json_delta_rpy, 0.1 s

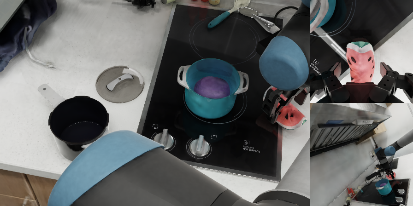R 779 26 37, 0 0 -100, 90 -43 0, 75. Camera 148 -3 777, 54 29 -79, 48 -88 0

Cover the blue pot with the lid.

{"arm": {"position": {"x": 0.0, "y": 0.0, "z": 0.4}, "grip": 0.39}}
